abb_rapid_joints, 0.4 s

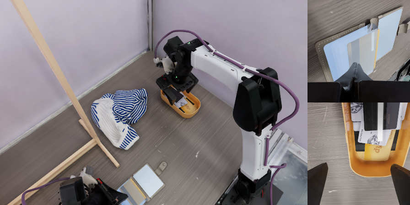R joints -14 118 102 -64 -2 -9, 395 -395 98, 19 0 -98, -8 -100 -2, 87. L joints -30 110 63 -14 32 -37, 287 9 31, 7 -67 -74, -7 -74 66, 0. Camera 148 6 759, 38 -39 -84, -71 -70 0
T_ROB_R: MoveAbsJ [-13.5,117.6,102.5,-64.2,-2.4,-8.5], vmax, fine, tool0;
T_ROB_R: g_MoveTo 86.9;
T_ROB_L: MoveAbsJ [-30.2,110.3,63.4,-14.3,32.5,-36.7], vmax, fine, tool0;
T_ROB_L: g_MoveTo 0.0;

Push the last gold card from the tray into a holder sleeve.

T_ROB_R: MoveAbsJ [-14.9,117.8,97.3,-64.0,1.9,-12.1], vmax, fine, tool0;
T_ROB_R: g_MoveTo 87.3;
T_ROB_L: MoveAbsJ [-30.6,110.4,63.2,-15.3,30.8,-36.8], vmax, fine, tool0;
T_ROB_L: g_MoveTo 0.4;
